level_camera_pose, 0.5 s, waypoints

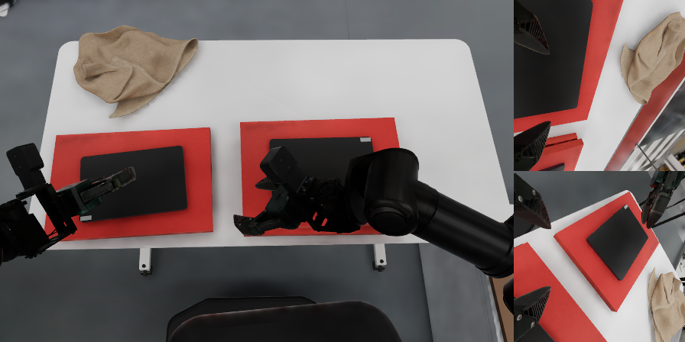R -15 769 194, -64 74 22, 52 21 83, 85. L -282 779 265, 39 67 63, 84 -54 6, 96. Camera 884, 2 95 33, 100 -2 0
R496692299436574522552521583085 L429695316539567563584446506096

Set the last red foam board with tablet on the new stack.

R479703304440579510549526583085 L394705314516563576591460514095
